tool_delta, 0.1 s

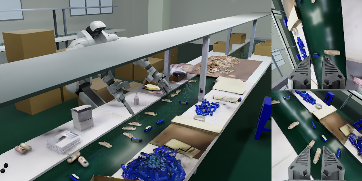R -29 720 1538, 54 84 -8, 23 -24 -94, 53. L 270 720 1976, 65 70 -31, -46 68 58, 55. Camera 828, 0 34 94, 100 0 0

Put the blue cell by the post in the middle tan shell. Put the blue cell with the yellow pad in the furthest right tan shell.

R516525503500497492501 L488488523495499530499
